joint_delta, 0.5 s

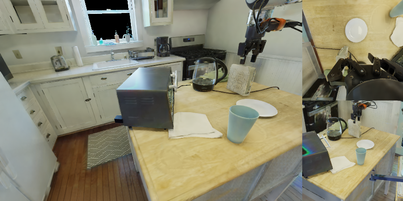R joints -18 15 -16 -103 3 117 -13, 524 -336 230, -2 -1 -100, 36 93 -1, 67. Camera 302 469 400, 71 -53 -47, -63 -78 -7

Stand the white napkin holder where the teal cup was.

R431671494752546399476506
